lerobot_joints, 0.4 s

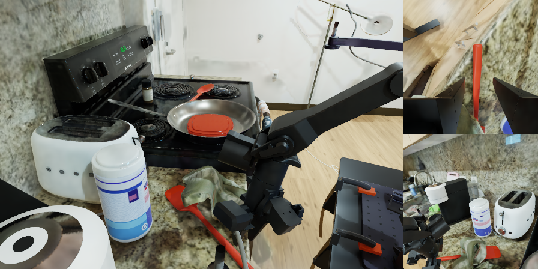R joints -6 99 58 -39 -17 -144, 333 15 56, 21 27 -94, 61 72 34, 42. Camera 327 406 519, 21 -85 -49, -97 -25 0
{"j1.pos": -5.8, "j2.pos": 99.0, "j3.pos": 58.3, "j4.pos": -38.7, "j5.pos": -16.6, "j6.pos": -143.9, "grip.pos": 49}

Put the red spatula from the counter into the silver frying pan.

{"j1.pos": -3.9, "j2.pos": 104.9, "j3.pos": 56.0, "j4.pos": -30.2, "j5.pos": -16.3, "j6.pos": -142.6, "grip.pos": 28}
